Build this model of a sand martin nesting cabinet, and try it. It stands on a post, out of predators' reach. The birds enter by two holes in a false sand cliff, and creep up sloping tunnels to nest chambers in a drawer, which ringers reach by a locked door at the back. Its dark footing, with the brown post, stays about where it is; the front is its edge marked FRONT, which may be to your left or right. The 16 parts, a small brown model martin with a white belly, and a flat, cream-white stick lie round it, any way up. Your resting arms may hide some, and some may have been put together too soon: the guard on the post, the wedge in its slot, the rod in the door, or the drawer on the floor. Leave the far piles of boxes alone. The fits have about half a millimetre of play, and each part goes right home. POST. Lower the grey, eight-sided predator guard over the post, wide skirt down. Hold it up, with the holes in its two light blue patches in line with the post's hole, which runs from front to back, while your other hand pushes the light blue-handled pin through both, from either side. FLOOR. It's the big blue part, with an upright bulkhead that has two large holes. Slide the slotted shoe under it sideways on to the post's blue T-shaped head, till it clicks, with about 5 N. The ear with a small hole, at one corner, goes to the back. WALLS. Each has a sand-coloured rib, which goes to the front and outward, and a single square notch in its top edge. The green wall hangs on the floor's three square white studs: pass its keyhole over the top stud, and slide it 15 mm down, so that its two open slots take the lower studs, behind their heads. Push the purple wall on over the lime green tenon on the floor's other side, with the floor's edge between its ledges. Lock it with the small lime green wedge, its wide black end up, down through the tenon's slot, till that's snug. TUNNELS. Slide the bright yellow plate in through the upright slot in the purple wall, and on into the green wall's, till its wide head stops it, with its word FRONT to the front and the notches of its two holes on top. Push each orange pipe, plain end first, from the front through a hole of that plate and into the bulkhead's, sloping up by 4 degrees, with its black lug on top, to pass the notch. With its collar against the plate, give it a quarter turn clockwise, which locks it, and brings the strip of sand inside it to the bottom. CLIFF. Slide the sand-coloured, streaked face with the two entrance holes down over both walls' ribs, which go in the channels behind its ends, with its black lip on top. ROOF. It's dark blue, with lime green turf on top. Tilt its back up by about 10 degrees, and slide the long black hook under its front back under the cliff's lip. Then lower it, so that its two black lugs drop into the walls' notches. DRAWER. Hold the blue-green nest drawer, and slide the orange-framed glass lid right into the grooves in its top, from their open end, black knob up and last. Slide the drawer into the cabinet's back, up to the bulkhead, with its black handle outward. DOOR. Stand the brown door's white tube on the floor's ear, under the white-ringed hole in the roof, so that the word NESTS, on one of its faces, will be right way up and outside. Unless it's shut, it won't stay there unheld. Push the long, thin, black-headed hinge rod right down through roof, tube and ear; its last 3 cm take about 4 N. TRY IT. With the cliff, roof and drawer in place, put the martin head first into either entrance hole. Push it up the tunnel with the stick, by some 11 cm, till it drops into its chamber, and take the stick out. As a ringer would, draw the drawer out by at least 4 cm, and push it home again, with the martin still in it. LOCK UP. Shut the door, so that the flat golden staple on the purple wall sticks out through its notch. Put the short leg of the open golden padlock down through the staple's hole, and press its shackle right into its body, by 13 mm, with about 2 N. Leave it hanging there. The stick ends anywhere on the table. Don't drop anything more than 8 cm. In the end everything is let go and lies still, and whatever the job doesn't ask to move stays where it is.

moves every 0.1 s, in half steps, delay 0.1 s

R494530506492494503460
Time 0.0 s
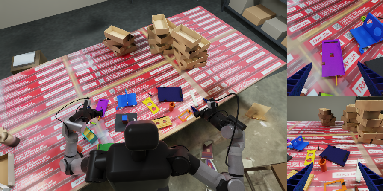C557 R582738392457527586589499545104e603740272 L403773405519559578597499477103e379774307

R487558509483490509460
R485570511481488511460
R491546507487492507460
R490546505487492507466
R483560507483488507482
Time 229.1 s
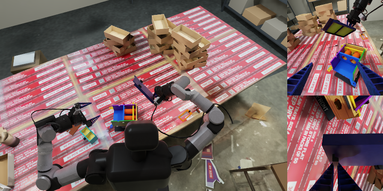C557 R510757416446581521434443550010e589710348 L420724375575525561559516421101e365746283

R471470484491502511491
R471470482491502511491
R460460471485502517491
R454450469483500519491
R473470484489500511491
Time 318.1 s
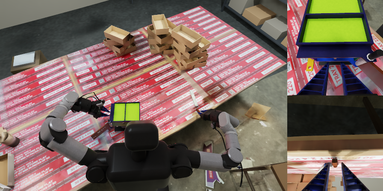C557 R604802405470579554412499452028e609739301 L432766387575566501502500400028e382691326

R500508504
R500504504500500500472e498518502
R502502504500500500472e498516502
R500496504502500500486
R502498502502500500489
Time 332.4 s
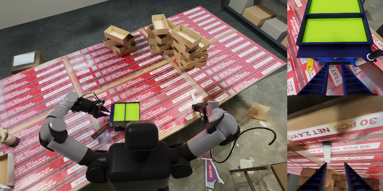C557 R596790416494582557403508478041e589686328 L432766387575566501502500400028e382691326

R519510513490506503500
R521508516492506503500
R515510511494506504500
R513508509494504502500
R507504509
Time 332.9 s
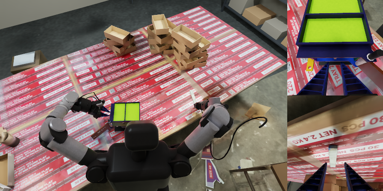C557 R600792419494586551402503483041e583687337 L432766387575566501502500400028e382691326

R509504509496502502500
R508504507496504504500e484506525
R507504509496504502500
R508506505
R506502504
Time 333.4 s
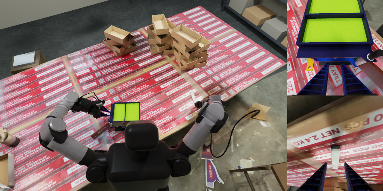C557 R602793421493587548401500485041e580689342 L432766387575566501502500400028e382691326

hold
hold
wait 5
R496518504
R493530508500502500500
R498526504
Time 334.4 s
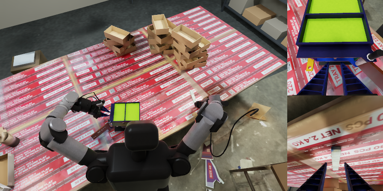C557 R602796422493588548401500486041e580690344 L432766387575566501502500400028e382691326

R500520504
R502520506
R502520504500502500500
R502512502
R502510500
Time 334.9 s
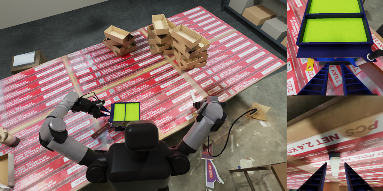C557 R601801423494588548401500487041e581694346 L432766387575566501502500400028e382691326

R502510502
R502510502
R504510502
R504510502
R504510502
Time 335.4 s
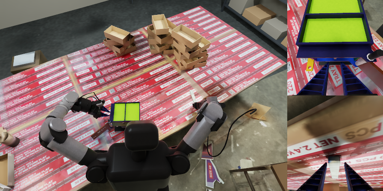C557 R601803424494588548401500487041e582695346 L432766387575566501502500400028e382691326

R502506500502500500460
R504502498502500500460
R502502498500500500473e496500504
R502502498500500500475e494500506
R502502496498500500475
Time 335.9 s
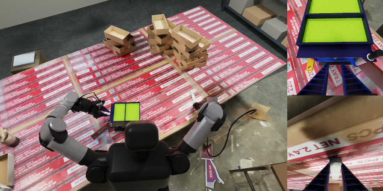C557 R601804424493587549401500487026e582696347 L432766387575566501502500400028e382691326

R502502496498500500475
hold
hold
hold
hold
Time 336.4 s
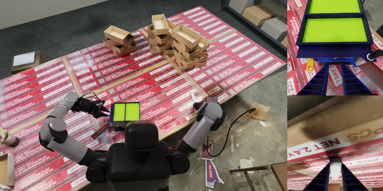C557 R601804424493587548401500487026e582696347 L432766387575566501502500400028e382691326

hold
hold
R498472498
R498444498
R474432492502486500490
R453440479502474500490
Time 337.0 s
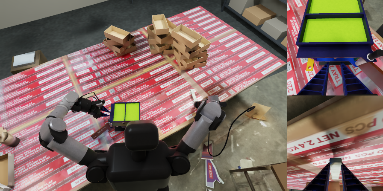C557 R600798423493588547401500485026e579692346 L432766387575566501502500400028e382691326

R440460470502468502490
R436472469504466502490
R457486479502478502490e495484490
R457486479502478502490e488486495
R446484470502470502490
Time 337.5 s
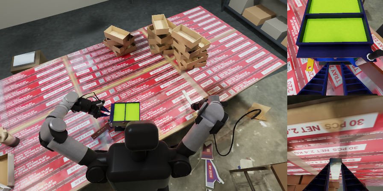C557 R588790415480587545408500460026e578684340 L432766387575566501502500400028e382691326

R455486479500478502490
R455484481502478502490
R444482472502468502490
R455486479502476502490
R459486479502478502490
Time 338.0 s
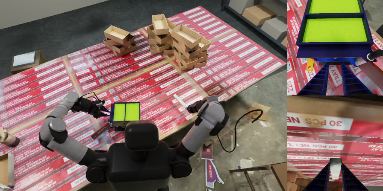C557 R576787408469587539421499439026e576681338 L432766387575566501502500400028e382691326

R446482470502470502490
R455486479502478502490e482488501
R455486481502476500490e478488504
R446486468500468500490
R457486479500478502490
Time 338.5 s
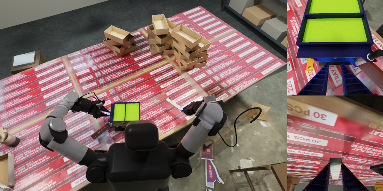C557 R564785401460586531437499422026e573679337 L432766387575566501502500400028e382691326

R455484481502478502490
R442482470502468502490
R453484479502476502490
R455486479502476502490
R444484470502468500490
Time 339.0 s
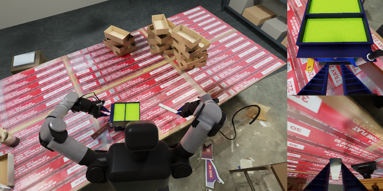C557 R553782394453586521456498410026e570676336 L432766387575566501502500400028e382691326

R455484479502476502490
R455484479502476502490
R444484470502468502490
R454486477502476502490
R459488479502480500490
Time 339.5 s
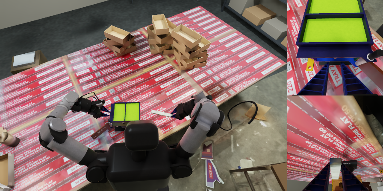C557 R541779386449585510479499402026e567674335 L432766387575566501502500400028e382691326

R456486475502476500490
R454484477502474502490
R473490488500486502490
R476494494500492500490
R474494496500494500490
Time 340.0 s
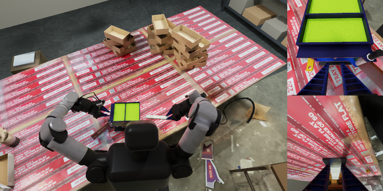C557 R532777381447585501496499400026e564673335 L432766387575566501502500400028e382691326

R472494496502494500490e505498492
R478494498e509498491
R480494499502496502490
R484494499
R486496499
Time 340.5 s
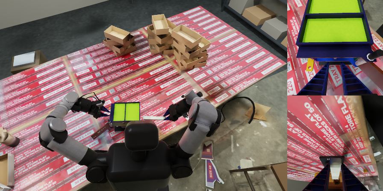C557 R528776380447585500499499400026e564672334 L432766387575566501502500400028e382691326

R486496499500498500490
R486494501
R486494501502496500490e512502495
R490496501e517504493
R494496504
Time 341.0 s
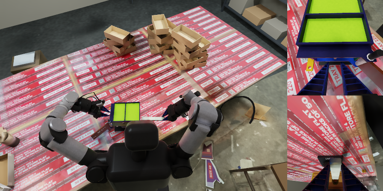C557 R525776379448585499501499400026e564672334 L432766387575566501502500400028e382691326

R498496502
R498496502
R498496502
R498496502
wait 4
R494500502
R490500501498500502490
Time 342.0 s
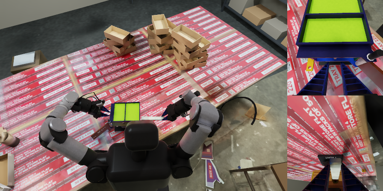C557 R525775380447585499502500400026e565672334 L432766387575566501502500400028e382691326

R488500499
R494500500
R494500502498500500490
R490500501
R488500501498500500490e506504504
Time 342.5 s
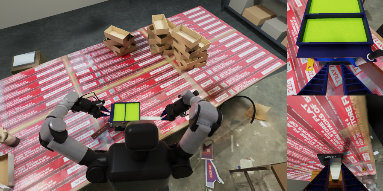C557 R522775380447585498502498400026e564673335 L432766387575566501502500400028e382691326

R492500499e510506503
R492500501498498502490
R492500501
R490500501
R492500501
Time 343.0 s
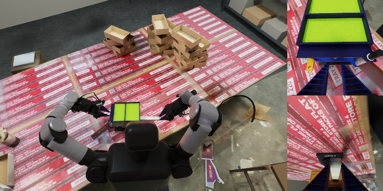C557 R520775380446584496502497400026e565673335 L432766387575566501502500400028e382691326

R492500499498500500490
R492500499
R490500501496500500490
R492500501e508506505
R492500501e510506501
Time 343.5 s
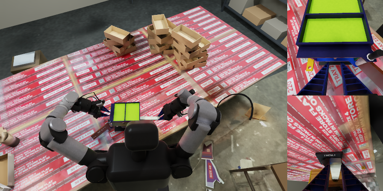C557 R518775380446584494502495400026e564673336 L432766387575566501502500400028e382691326

R490500501
R490500499
R490500499
R490500501
R490500499
